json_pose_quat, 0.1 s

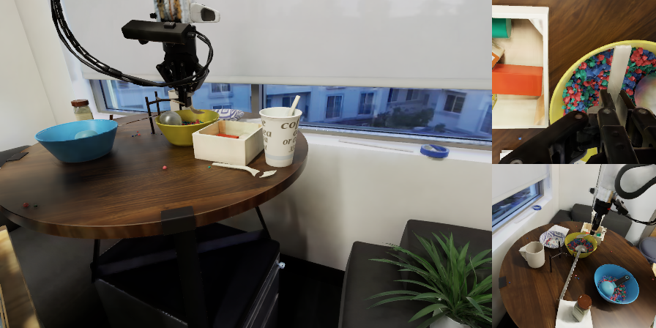R 516 78 121, 7 12 -99, -38 92 9, 9. Camera 161 -481 246, 64 64 -42, 70 -71 -2
{"arm": {"position": [0.516, 0.078, 0.121], "rotation": [0.047, -0.194, 0.978, 0.054], "gripper": 0.009}}

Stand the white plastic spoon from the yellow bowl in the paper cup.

{"arm": {"position": [0.519, 0.079, 0.124], "rotation": [0.033, -0.180, 0.982, 0.054], "gripper": 0.000}}
